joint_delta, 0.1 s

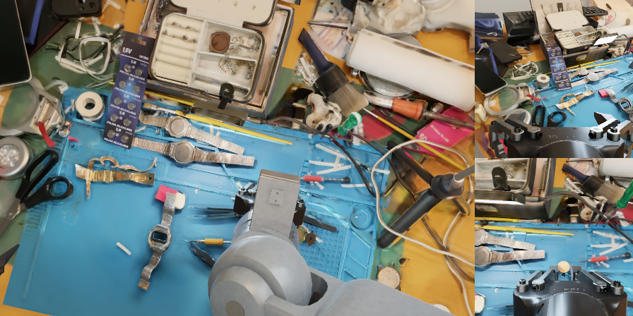R joints 20 65 -80 104 130 -1 65, 495 -6 33, 50 7 -86, 14 -99 1, 18. L joints 108 -79 -73 -135 -14 34 45, 306 324 124, 79 -24 -57, -29 -96 0, 103. Camera 355 0 770, 21 7 -98, 34 -94 0

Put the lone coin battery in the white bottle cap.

R497495512511491502509492
